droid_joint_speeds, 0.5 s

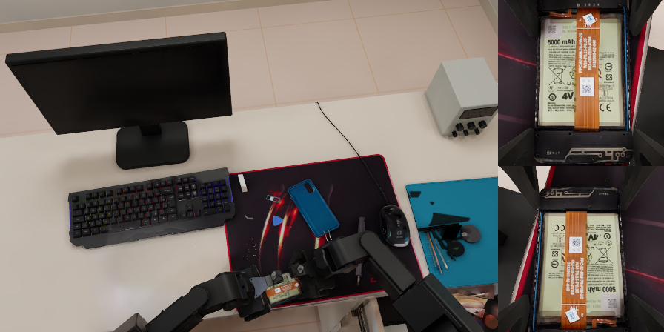R joints -33 27 48 -83 -40 73 49, 329 -50 19, -22 61 -77, 94 33 0, 74. L joints 17 -28 -48 110 35 -19 -70, 299 37 22, 16 -47 -87, -95 -32 0, 71. Camera 39 52 1182, 48 2 -88, 2 -100 -1

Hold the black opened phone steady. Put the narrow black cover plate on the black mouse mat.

[0.00, 0.01, 0.01, -0.01, 0.03, -0.01, -0.06, 0.31, 0.01, 0.00, 0.01, 0.04, 0.03, 0.02, -0.04, 0.34]
